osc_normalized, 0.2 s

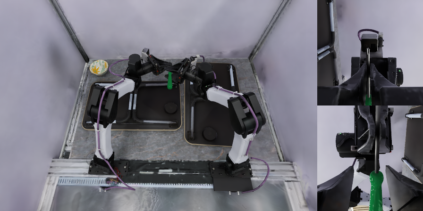R 435 8 249, 49 87 -2, -3 0 -100, 50. L 496 0 237, 50 -87 -4, 4 -2 100, 5. Camera -134 17 944, 47 4 -88, 2 -100 -3

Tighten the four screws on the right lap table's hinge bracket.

[-0.001, 0.005, 0.001, 0.008, -0.006, 0.018, 0.78, 0.000, 0.000, 0.000, 0.000, 0.000, 0.000, 1.00]
